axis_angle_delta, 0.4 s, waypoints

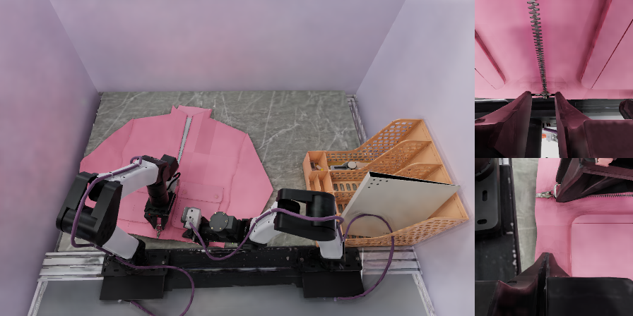R 84 156 41, 15 93 -34, 99 -16 -1, 0. L 123 244 32, -21 5 -98, -16 -99 -2, 25. Camera -183 16 968, 51 -3 -86, -2 -100 2

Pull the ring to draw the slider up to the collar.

right position: 0.0 -1.0 -2.2; rotation: -1.00 0.05 0.01 4.6
left position: 8.0 -1.2 0.0; rotation: -0.38 -0.92 -0.10 2.2; gripper: 0.0
